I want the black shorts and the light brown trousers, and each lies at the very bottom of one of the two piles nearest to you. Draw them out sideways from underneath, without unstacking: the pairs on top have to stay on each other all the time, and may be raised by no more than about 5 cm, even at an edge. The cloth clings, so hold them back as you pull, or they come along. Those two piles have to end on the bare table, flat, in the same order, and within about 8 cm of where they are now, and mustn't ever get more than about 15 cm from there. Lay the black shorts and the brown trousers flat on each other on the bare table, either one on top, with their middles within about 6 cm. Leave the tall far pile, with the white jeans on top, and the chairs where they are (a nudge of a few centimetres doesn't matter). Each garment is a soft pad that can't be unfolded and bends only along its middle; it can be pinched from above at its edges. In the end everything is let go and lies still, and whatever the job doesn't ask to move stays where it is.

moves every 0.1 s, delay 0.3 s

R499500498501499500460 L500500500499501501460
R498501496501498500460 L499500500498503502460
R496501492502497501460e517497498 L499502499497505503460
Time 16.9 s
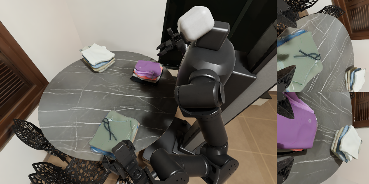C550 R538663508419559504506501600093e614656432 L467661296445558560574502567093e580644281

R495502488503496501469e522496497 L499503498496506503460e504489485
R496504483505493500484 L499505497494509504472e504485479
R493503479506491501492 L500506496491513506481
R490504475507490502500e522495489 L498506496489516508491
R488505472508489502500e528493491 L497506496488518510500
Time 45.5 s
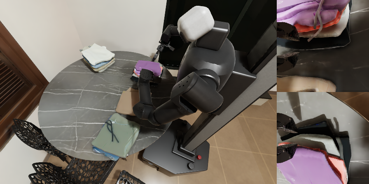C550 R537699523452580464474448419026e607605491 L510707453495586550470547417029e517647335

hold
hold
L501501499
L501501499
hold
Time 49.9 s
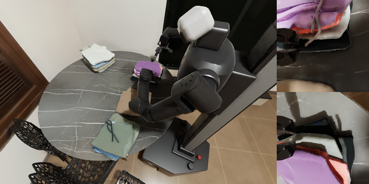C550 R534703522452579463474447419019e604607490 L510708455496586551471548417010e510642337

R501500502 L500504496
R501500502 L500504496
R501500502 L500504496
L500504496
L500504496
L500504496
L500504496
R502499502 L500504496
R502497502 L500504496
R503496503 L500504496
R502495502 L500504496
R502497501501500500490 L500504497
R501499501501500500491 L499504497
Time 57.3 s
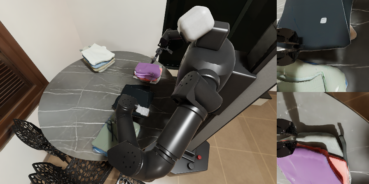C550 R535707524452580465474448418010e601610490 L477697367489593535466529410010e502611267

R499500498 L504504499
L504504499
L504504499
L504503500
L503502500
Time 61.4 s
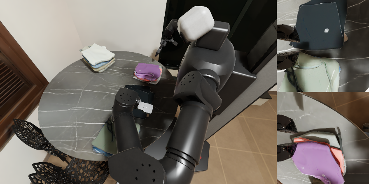C550 R545688531452580464475448418022e611599492 L480672357490593535468530410022e508592256

hold
hold
hold
hold
hold
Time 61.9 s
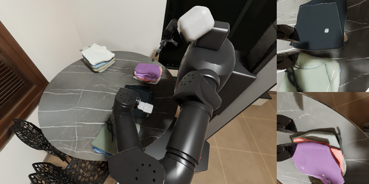C550 R545688531452580464474448418022e611599492 L480672357490593535468530410022e508592256

hold
hold
hold
hold
hold
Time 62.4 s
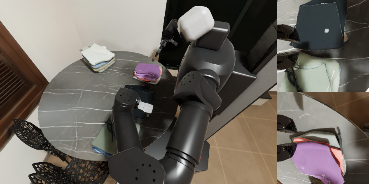C550 R545688531452580464475448419022e611599492 L480672357490593535468530410022e508592256

done
